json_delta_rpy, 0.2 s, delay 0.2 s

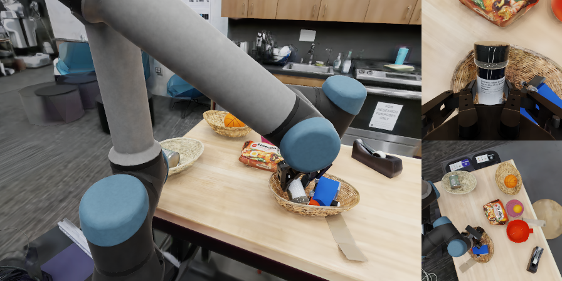R 369 -233 62, 19 20 -96, 72 -69 0, 45. Camera -182 -321 467, 74 48 -48, 55 -84 2

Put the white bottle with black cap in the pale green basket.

{"arm": {"position": {"x": -1.3, "y": 5.8, "z": 9.5}, "grip": 0.06}}
